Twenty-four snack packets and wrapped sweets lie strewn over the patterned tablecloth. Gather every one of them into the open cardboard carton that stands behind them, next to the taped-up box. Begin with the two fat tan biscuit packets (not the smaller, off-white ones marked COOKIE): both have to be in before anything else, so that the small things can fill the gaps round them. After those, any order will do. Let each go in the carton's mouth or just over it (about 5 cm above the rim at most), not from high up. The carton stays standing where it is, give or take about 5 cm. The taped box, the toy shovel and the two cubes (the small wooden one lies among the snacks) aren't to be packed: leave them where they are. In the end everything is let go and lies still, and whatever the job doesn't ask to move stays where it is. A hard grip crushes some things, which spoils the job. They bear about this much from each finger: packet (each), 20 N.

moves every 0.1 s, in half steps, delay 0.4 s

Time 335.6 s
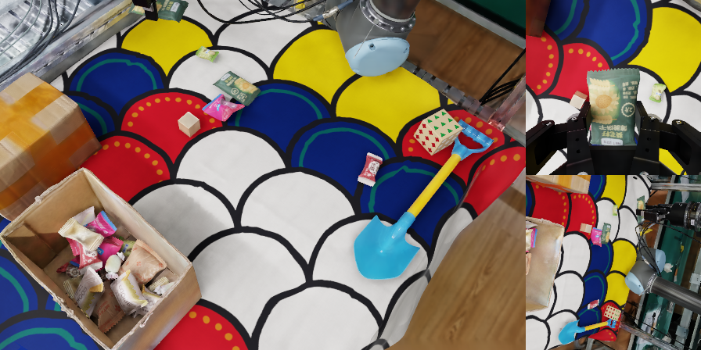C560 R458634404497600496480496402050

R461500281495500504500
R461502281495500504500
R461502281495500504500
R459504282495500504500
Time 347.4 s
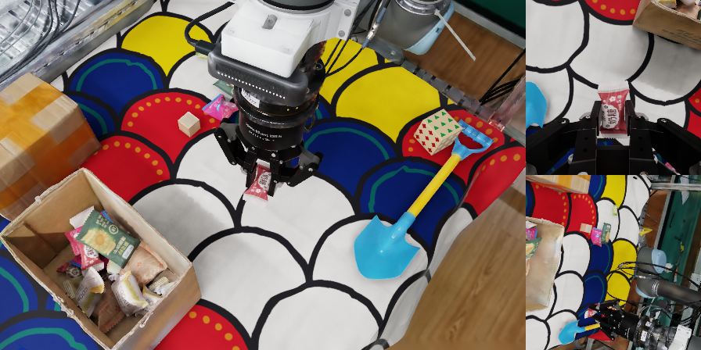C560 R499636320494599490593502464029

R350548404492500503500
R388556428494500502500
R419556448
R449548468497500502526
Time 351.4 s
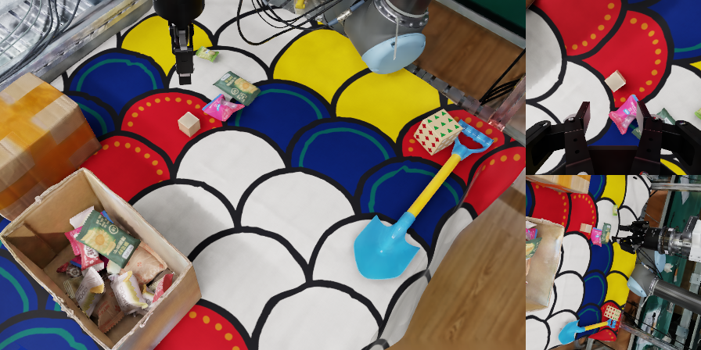C560 R472650392495599489513489401054

R523568639500558493500
R518566603500548493500
R511548566499534496500
R507532540500520497500
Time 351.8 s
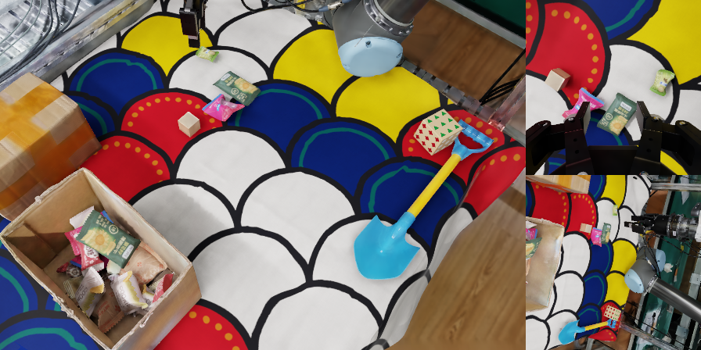C560 R475657418497599490484489402054

R503518520500512500500
R503508510
R501504504
hold
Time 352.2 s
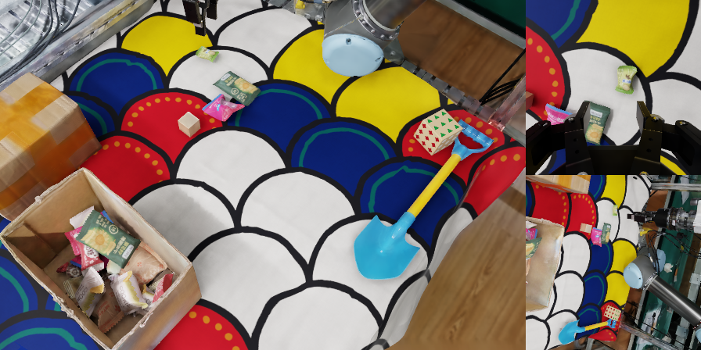C560 R477664430498599490466490407054

hold
hold
hold
hold
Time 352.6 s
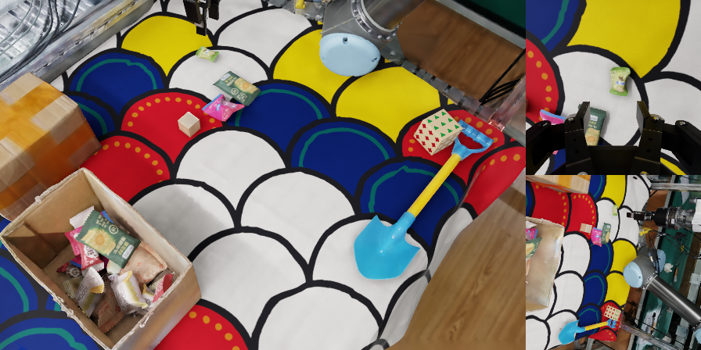C560 R477665431497599490463490408054

hold
R500516500503498498500
R500534500506498498500
R501562502510498497500
R501584502514500495500
R501594502515500494500
R501598502515500494500
R501588502512500496500
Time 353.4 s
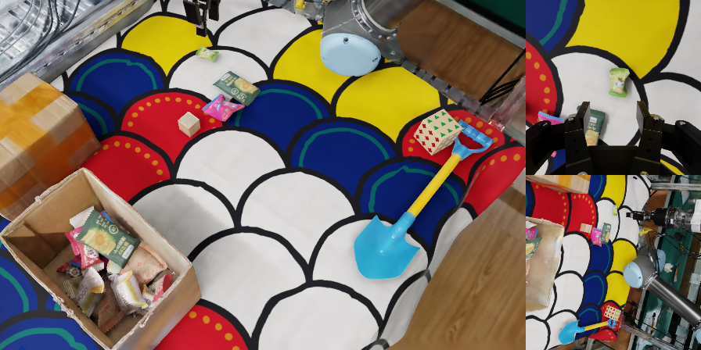C560 R477668431497600492463491407054

R500578500508500497500
R500558500
R502542499
R502526499502500499479
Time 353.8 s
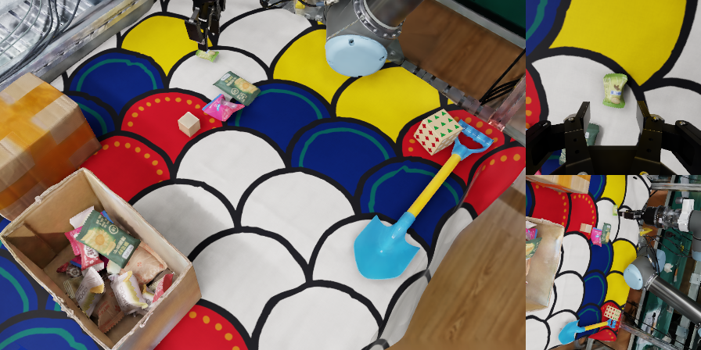C560 R477679431500600498463498407054

R502516499500500500480
R500510500500500500474
R500506500500500500473
R500504500500500500485
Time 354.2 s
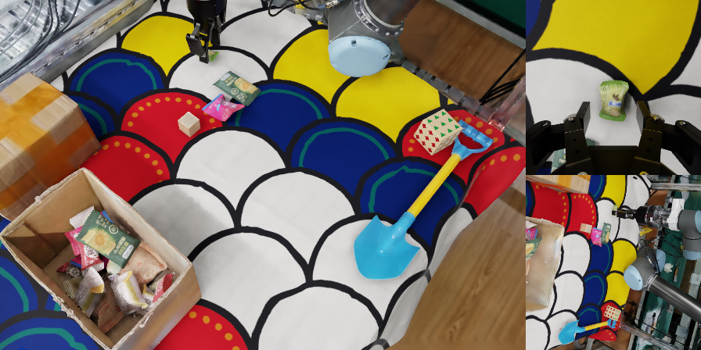C560 R477685431500600500463500407054

R500502500500500500494
R502488499
R500474497
R499442496
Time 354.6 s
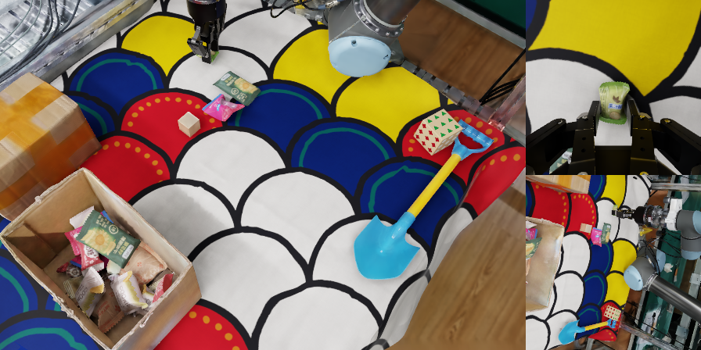C560 R477686431500600500463500407030

R495414494
R496386491
R496366488
R496370488
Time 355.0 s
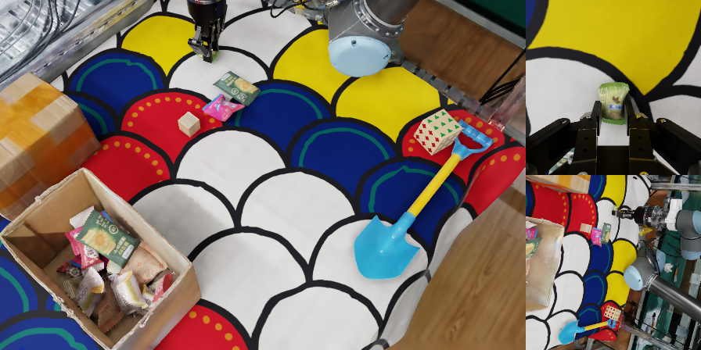C560 R477685431500600500463500407028

R496380488
R498414491
R498444494
R499468496
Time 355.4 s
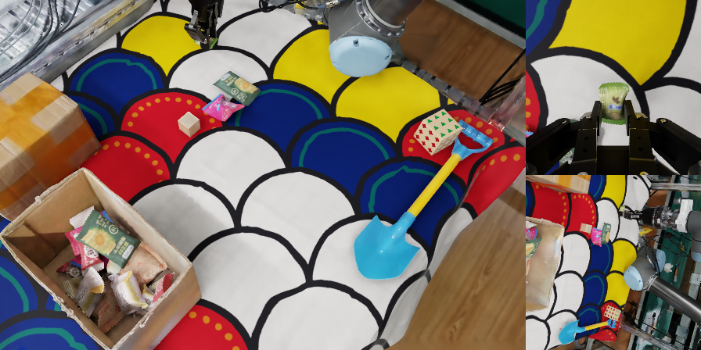C560 R477672430500600500463500407028

R499482498
R499490498
R500492500
R500494500
